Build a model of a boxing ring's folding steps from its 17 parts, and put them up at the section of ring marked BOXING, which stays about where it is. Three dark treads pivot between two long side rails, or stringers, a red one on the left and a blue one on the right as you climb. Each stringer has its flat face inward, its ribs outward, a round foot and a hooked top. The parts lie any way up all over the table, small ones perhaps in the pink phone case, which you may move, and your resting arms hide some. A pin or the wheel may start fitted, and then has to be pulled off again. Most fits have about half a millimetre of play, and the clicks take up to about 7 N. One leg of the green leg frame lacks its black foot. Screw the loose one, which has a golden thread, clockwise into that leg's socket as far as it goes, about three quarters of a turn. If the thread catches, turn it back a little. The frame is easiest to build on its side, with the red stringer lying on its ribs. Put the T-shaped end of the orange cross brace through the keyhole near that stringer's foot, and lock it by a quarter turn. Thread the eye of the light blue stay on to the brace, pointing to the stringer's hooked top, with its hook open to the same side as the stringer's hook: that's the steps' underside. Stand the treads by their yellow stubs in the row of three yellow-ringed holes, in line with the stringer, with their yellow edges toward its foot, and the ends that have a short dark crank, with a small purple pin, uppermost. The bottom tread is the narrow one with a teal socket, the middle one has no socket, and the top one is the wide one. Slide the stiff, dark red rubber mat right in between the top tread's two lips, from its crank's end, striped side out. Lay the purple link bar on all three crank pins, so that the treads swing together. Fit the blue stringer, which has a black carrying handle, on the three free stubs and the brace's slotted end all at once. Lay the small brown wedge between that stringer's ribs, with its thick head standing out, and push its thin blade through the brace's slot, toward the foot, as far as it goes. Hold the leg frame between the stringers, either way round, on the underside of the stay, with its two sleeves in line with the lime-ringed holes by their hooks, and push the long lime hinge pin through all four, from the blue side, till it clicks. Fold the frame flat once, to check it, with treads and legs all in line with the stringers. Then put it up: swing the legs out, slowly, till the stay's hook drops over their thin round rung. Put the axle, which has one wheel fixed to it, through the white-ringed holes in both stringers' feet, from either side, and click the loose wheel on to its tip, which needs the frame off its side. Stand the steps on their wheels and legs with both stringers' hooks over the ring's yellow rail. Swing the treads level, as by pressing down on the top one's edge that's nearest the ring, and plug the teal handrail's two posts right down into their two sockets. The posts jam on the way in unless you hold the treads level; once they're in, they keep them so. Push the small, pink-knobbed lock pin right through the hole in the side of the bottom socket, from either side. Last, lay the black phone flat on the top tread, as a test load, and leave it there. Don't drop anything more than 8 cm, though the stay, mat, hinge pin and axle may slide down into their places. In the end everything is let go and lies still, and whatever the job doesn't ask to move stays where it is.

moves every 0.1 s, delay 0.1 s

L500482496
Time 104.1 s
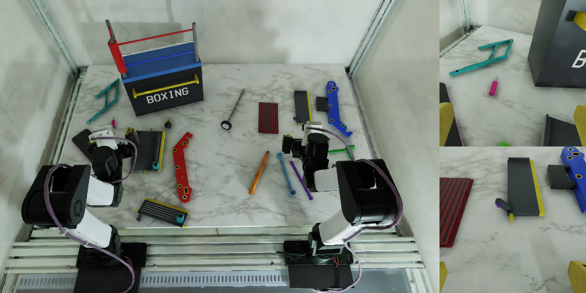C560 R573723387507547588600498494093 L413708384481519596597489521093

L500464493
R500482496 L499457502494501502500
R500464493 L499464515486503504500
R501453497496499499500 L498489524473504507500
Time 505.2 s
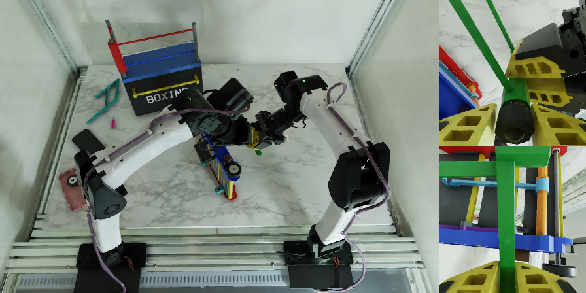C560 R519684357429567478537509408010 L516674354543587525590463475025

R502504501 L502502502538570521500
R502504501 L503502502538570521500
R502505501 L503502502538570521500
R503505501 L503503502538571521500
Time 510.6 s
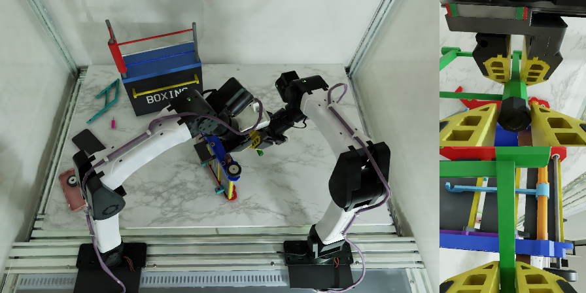C560 R520685357430569479536509407010 L517673355545585527539508408025

L500506500509518507506
L499505500518534513500
R499498499 L499504500526550517500
R499498499 L499504500532560520500
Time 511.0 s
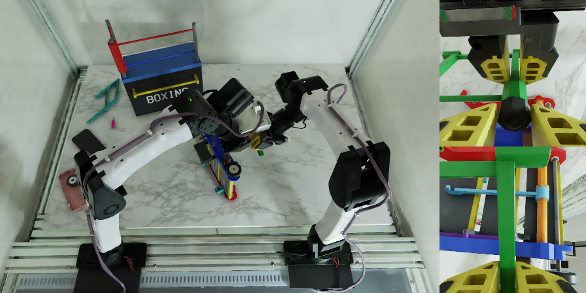C560 R520686358431569480536509407010 L517674354545585526526516405025

R499497498 L499503500534564521500
R499496498 L499502500535565521500
R499497498 L500502500536568522500
R499497498 L500502500537569522500
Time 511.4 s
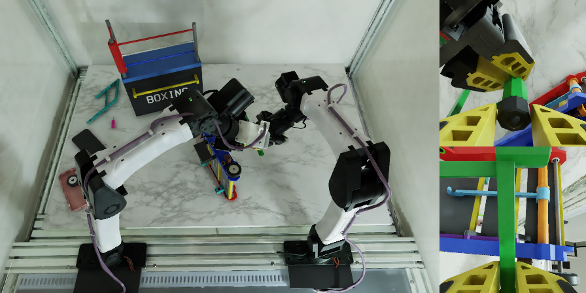C560 R520686358431570480535508407010 L517674354544586526479538410025

R499497498 L500502500537570522500
R499497498 L500501500537569522500
R499497498 L501501500527551516500
R499497498 L500501500519535511500
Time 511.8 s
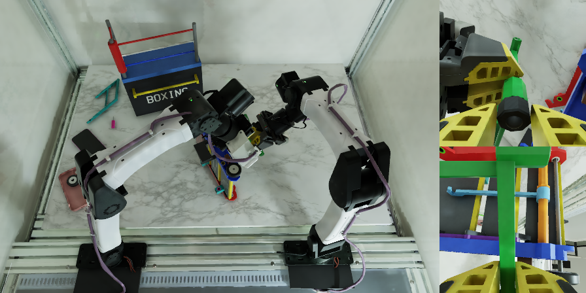C560 R520686358431569480535508407010 L516675354544586525424550459025

R499498498 L500501500512522507500
R499498498 L500501500508515504500
R499498498 L500501501506510503500
R499498498 L500501501505508502500
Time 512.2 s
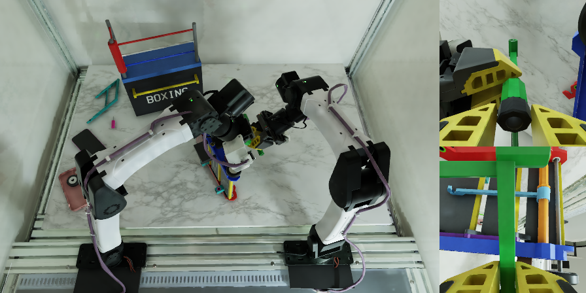C560 R520686358431569480536509407010 L516675354543587525415549480025

R499498498 L500501501504506502500
R499498498 L500501501503504501500
R499498498
R499498498
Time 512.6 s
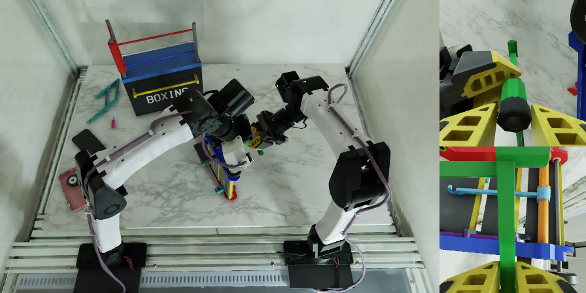C560 R520686358431569480536510407010 L516675354543587525413547487025

R499498498
R499498498
R499498498
R499498498
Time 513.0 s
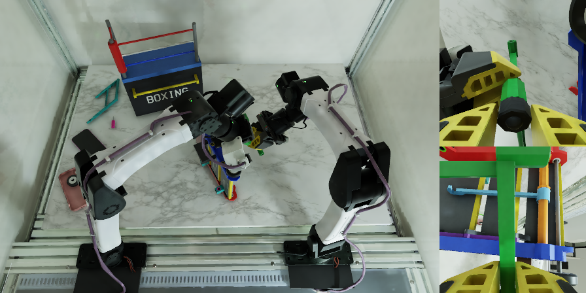C560 R520686358431569480536510407010 L516675354544586525413547488025

R499498498 L500500501499498500533
R498498498 L500500501499498500533
L500499501500498500518
R504506508502501497491 L500498501
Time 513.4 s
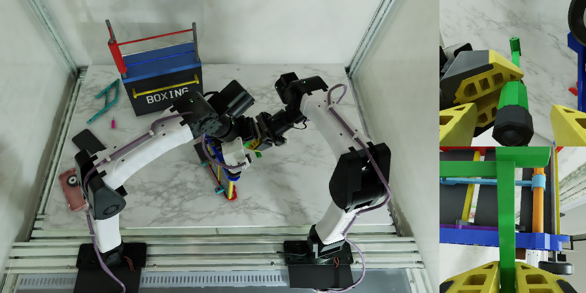C560 R518684355429566477537508408010 L516676353543587525413547488056

R505508510502501496491 L500498501
R505508510502501496491 L500498501
R504508509502501496491 L500498501
R503508507502501496491 L500498501
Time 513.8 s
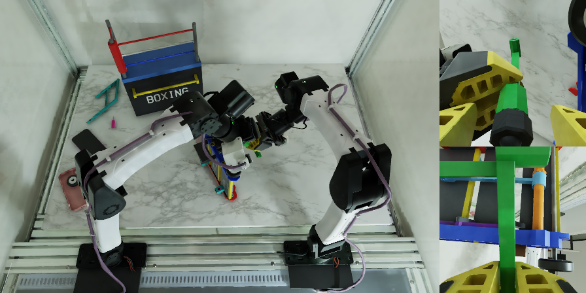C560 R518683355429566477537509408010 L516676353543587525413547488056

R503508507501501497491 L500498501
R502506506 L501497500
R500505506 L500497500
R500503505 L500497500
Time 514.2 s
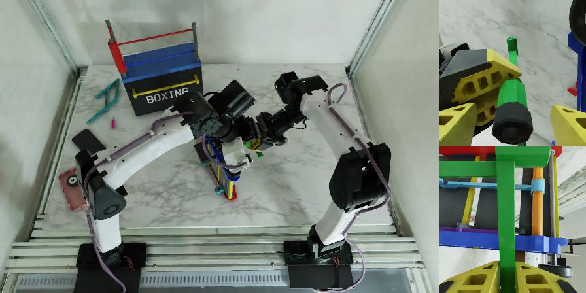C560 R519685356431569478538508408010 L516676354543587525413547487056

R500501504 L500496500
R500500502 L500496500
L500497500
hold
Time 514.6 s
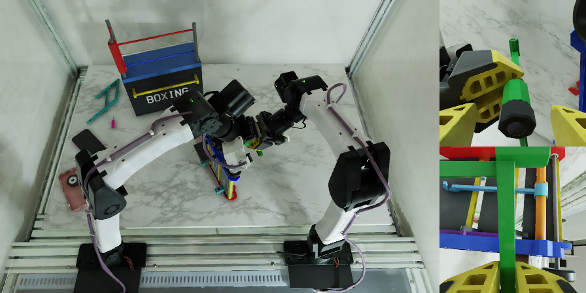C560 R519685357431569479537509408010 L517675354544586526413548487056

hold
hold
R498499510510495504491 L496494497
R495497520520490507491 L492487495
R494498529529485510491 L487480493499500500500
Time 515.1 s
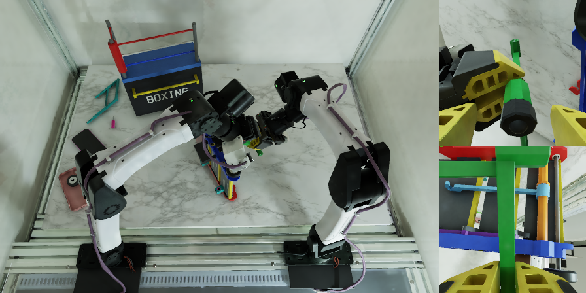C560 R519686358430569480538512408010 L517674354544586526413548487056

R492499533535482511491 L483476492
R492499534538481512491 L475479498491491495536
R491499533540480512491 L468483505485483490536
R491500532540479512491 L464488511477476484518
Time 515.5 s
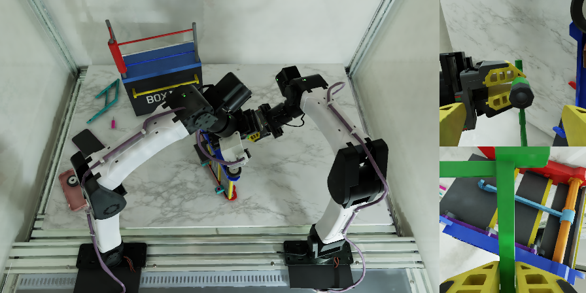C560 R519686367427568490548540422010 L514668354545586526415550483083

R492504531540479511491 L463487512474473479500
R493507529540479510491 L469489508471473475500
R493508528540479509491 L477490507471474473500
R493506527542480508491 L483490509471474470500
